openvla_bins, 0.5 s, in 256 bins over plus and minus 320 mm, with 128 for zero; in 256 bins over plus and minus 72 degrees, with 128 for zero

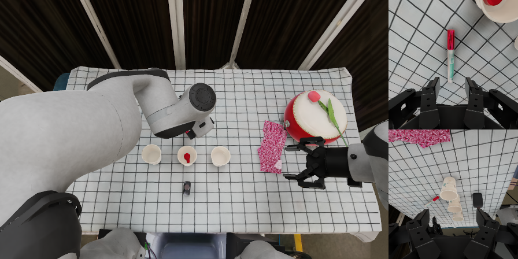R 277 97 616, -65 12 75, -20 92 -32, 72. L -47 -42 803, -20 10 97, -80 56 -22, 40. Camera 853, 1 -35 -94

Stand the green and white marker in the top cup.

128 128 128 128 128 128 217 128 128 128 128 128 128 119
